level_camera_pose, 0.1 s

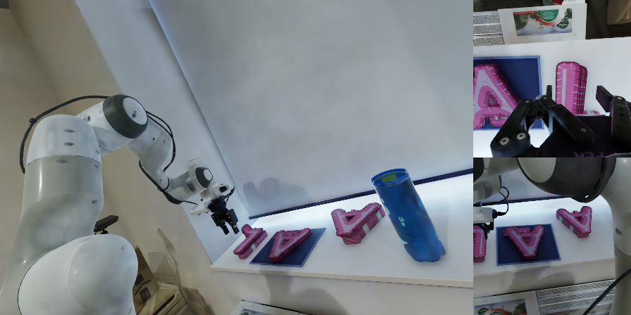R -176 297 932, 0 100 -1, -68 1 73, 67. Camera 421, -1 2 100, 89 45 0
R456574483500600499432501573067

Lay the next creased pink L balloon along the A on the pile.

R456576483501600499432501573066
